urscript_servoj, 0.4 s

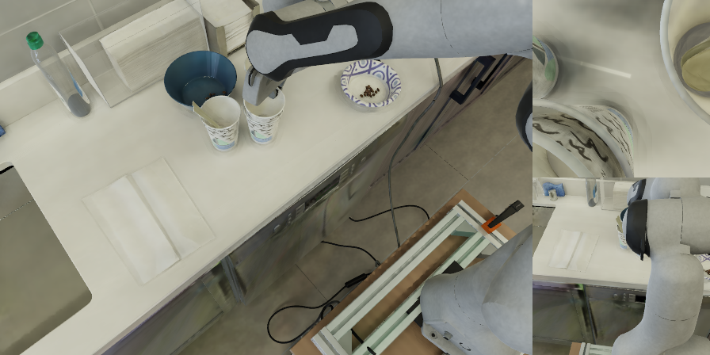R joints 4 12 -3 -119 11 129 25, 568 33 131, -3 13 -99, 25 -96 -14, 3. Camera 173 396 780, 34 -29 -89, -64 -77 1
servoj([0.0741, 0.2046, -0.0498, -2.0830, 0.1888, 2.2460, 0.4317])
rq_move(246)

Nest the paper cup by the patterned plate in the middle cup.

servoj([0.0865, 0.2234, -0.0634, -2.0631, 0.1982, 2.2440, 0.4234])
rq_move(197)
